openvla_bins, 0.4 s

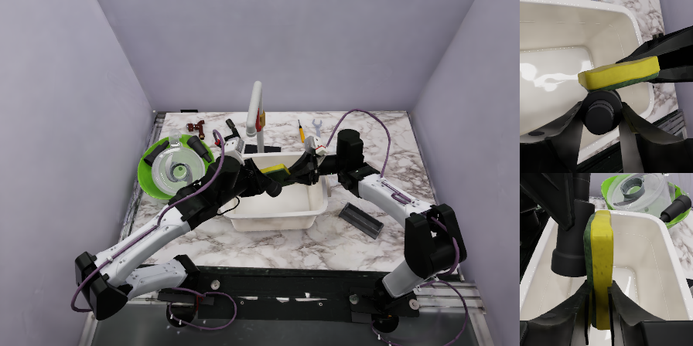R 82 5 859, -99 10 5, -7 -88 47, 13. L 6 19 824, 55 -38 74, 76 -14 -64, 36. Camera 974, -3 -53 -85

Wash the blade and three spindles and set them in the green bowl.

130 126 128 130 128 130 0 128 128 128 128 128 128 0
